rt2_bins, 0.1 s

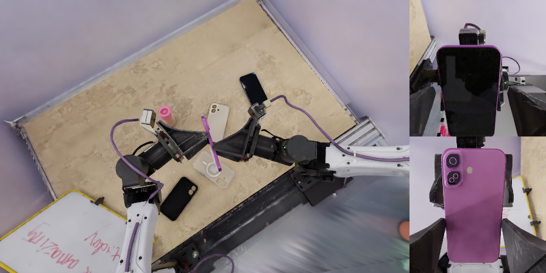R 241 -13 265, 76 65 -1, -1 0 -100, 71. L 281 7 267, 11 -99 0, 0 0 100, 90. Camera 185 62 837, 17 -11 -98, -54 -84 0

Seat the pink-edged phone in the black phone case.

0 128 128 128 128 128 128 91 128 127 128 128 129 128 92
